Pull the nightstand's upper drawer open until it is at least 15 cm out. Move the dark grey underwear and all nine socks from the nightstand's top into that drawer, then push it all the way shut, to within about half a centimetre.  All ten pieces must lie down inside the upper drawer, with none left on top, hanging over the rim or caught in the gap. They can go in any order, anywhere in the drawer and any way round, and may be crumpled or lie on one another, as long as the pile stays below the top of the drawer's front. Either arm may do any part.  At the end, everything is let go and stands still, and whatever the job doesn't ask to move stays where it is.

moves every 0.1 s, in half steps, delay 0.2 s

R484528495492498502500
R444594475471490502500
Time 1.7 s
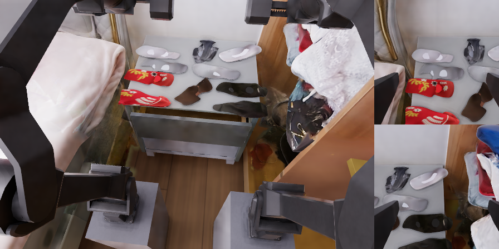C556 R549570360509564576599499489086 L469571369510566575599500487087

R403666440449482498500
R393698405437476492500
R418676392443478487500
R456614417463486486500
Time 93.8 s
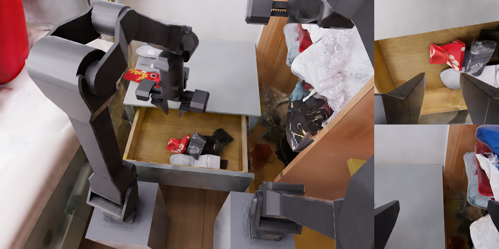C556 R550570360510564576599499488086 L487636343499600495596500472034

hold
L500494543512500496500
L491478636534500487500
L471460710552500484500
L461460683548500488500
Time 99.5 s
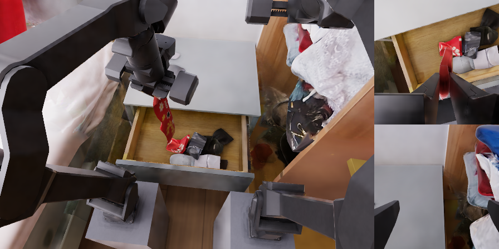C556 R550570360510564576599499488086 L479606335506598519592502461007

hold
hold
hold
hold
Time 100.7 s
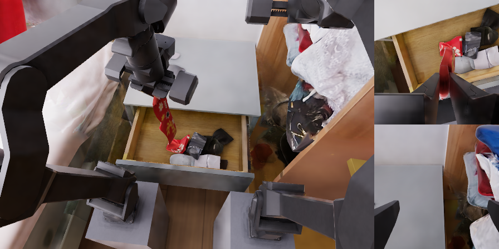C556 R550570360510564576599499488086 L479606335506598519592502461007

L501510506497500499493
L505538522494500501493
L507574539488500504493
L507606548485502506493
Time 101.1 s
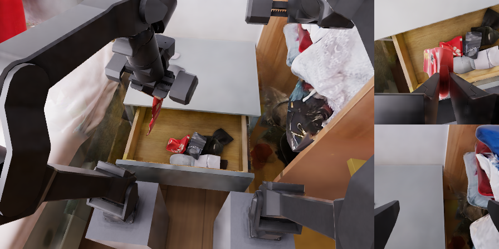C556 R550570360510564576599499488086 L479606336505598519592502461007

L502632546482500505493
L495646534480500504493
L489646517480500504493
L487630505482502505493
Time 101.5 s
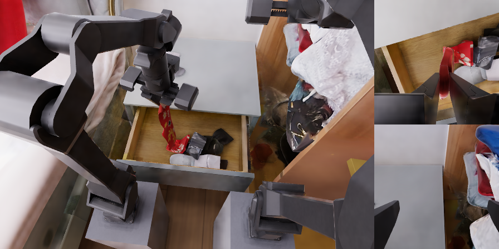C556 R550570360510564576599499488086 L480630344502600507592501461007

L487604493486500503493
L491564491492500502493
L497528495
L500506500
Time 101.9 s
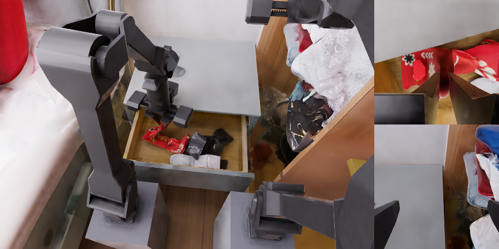C556 R550570360510564576599499488086 L477653345499600496592499461007

hold
hold
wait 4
L500500500500500500527
L500500500500500500527
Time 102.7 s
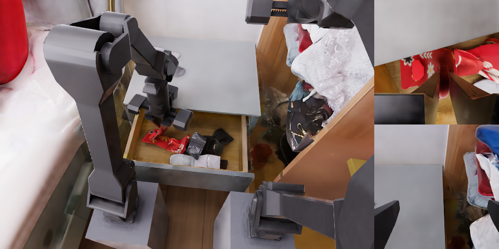C556 R550570360510564576599499488086 L477655344499600495592499461007

L500500500500500500524
hold
hold
hold
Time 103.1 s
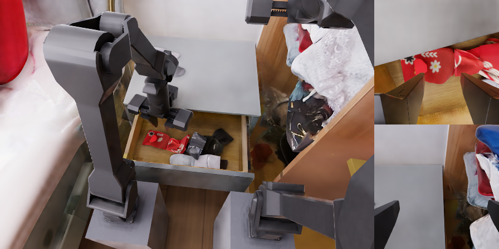C556 R550570360510564576599499488086 L477655344499600495592499461035

hold
L500488500
L500478500
L500470500
L500470500
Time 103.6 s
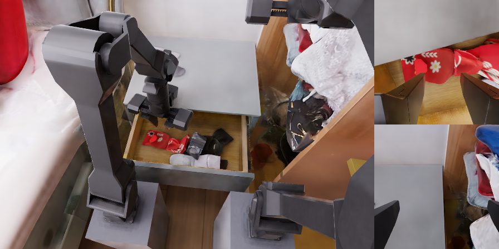C556 R550570360510564576599499488086 L477655344499600496592499461035

L501470502
L501470502
L501468502
L501476502
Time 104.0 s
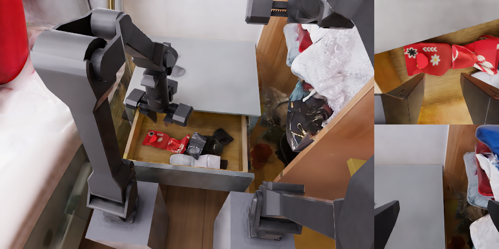C556 R550570360510564576599499488086 L477648344499600495592499461035

L501476502
L500474500
L501468502
L500470500
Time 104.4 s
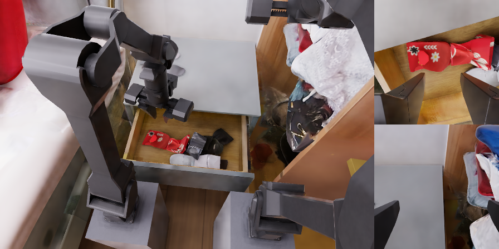C556 R550570360510564576599499488086 L477643345499600496592499461035

L501468502
L501476502
L501488502
hold
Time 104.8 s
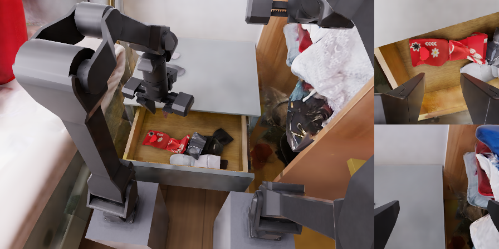C556 R550570360510564576599499488086 L477637344499600495592499461035

hold
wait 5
L502498512502500499500
L514492547507500496500
L527486590516498492500
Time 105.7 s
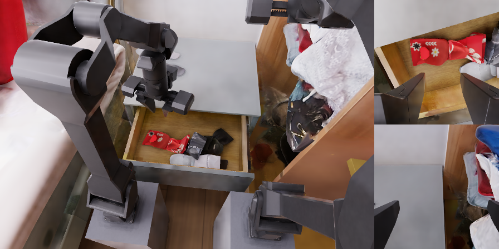C556 R550570360510564576599499488086 L477636345499600495592499461035

L540480623524498490500
L545478641526496489500
L544478644526496489500
L541482630524498490500
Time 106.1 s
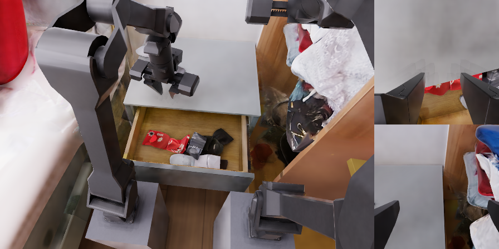C556 R550570360510564576599499488086 L483634364504600507592499461035

L534486602520498491500
L519492562513498495500
L507496526
L503502505
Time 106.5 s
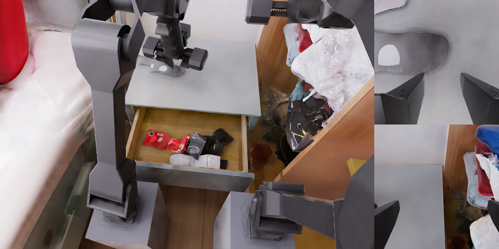C556 R550570360510564576599499488086 L490632386510597521593499463035

hold
hold
hold
hold
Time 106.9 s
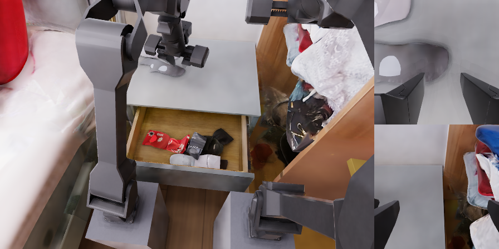C556 R550570360510564576599499488086 L491632389511597523593499463035

hold
L501510502
L504518503
L506520503500502500500
L506520503
L505516504
L503514505
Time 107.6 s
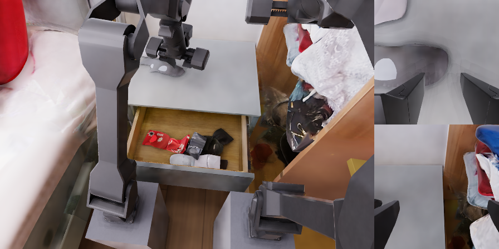C556 R550570360510564576599499488086 L492635390511597523593499463035

L501510502
L501510502
L502512504
L502512504
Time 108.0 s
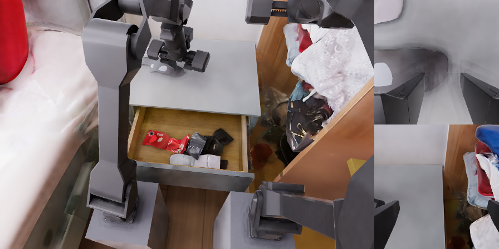C556 R550570360510564576599499488086 L492637391511597523593499463035

L501510502
L500504500500502500465
L500502500500502500465
L500502500500500500481
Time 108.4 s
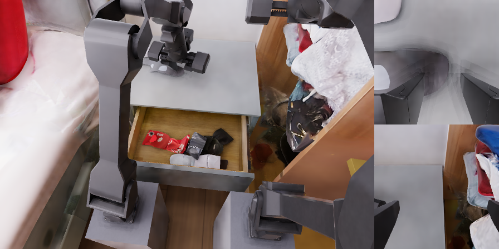C556 R550570360510564576599499488086 L492639391511597523593499463035

L499504498499500498493
L499504498497500499493
L499504498498500501493
L500490500
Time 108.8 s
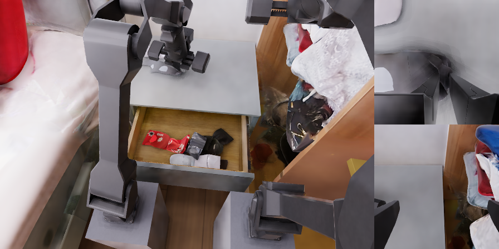C556 R550570360510564576599499488086 L493638391511596524593499462007

L501480497
L502472499
L501478502
L502488504
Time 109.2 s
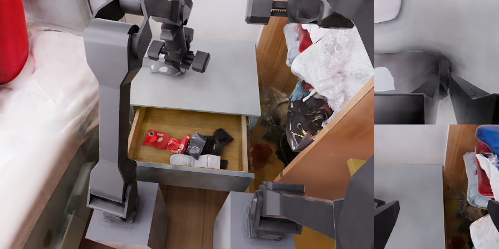C556 R550570360510564576599499488086 L493637391511597522592498462007

L501494502
L501494502
L501496502
L501496502
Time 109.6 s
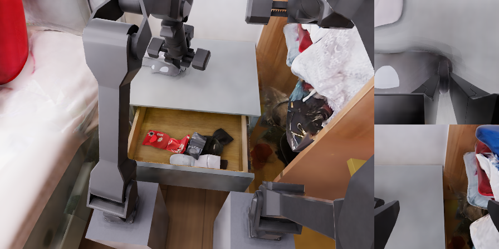C556 R550570360510564576599499488086 L493636391511597522592498462007

L502494504
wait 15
L499496494
L501482477
L505462454497498499493
